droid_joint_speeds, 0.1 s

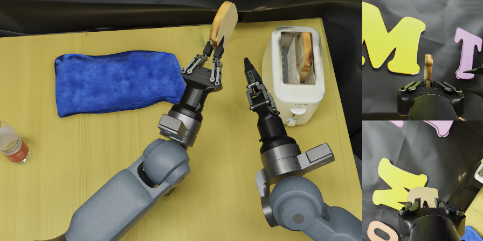R joints -45 44 -2 130 98 27 40, 556 -144 352, 99 16 -3, 4 -41 -91, 36. L joints 27 -71 23 -96 -37 -6 -24, 640 -92 339, 86 -45 25, -49 -86 12, 11. Camera 116 29 1195, 37 -3 -93, -7 -100 0

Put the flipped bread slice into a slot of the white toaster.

[-0.08, 0.09, 0.09, 0.00, -0.04, -0.07, 0.01, 0.65, 0.38, -0.33, -0.55, 0.02, -1.30, -0.19, 0.62, 0.91]
